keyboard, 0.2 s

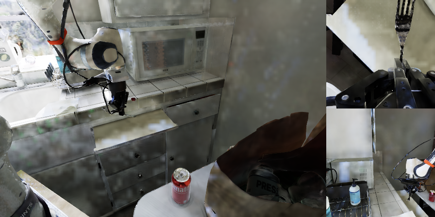R -203 374 630, -1 100 -2, 30 2 95, 5. Camera 576, -2 50 87, 100 3 0

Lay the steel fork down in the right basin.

> x5
